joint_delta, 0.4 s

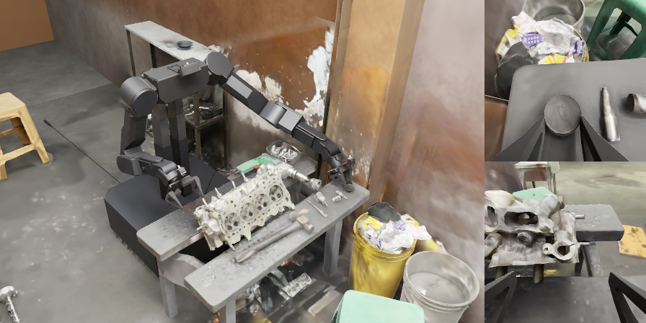R joints 14 5 -3 -123 -6 -1 41, 371 -232 117, 93 -1 -38, -2 -100 -2, 99. L joints 46 -30 -30 37 40 -11 -33, 656 411 27, 70 -3 -71, -5 -100 -1, 36. Camera 1494 -986 1219, -61 56 -56, 67 74 0

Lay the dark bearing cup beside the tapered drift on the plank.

L506509497493500498500489
